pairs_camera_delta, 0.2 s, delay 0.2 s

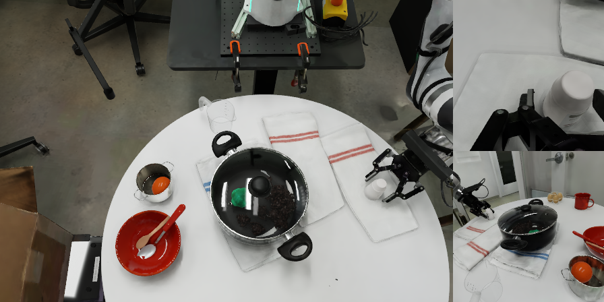R 406 105 969, -66 64 40, -51 -77 38, 63. Camera 947, 0 -45 -89

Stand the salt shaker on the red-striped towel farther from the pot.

position x=+1 y=-1 z=-1 rotation rx=-0.4 ry=-0.3 rz=+0.3 grip=+7
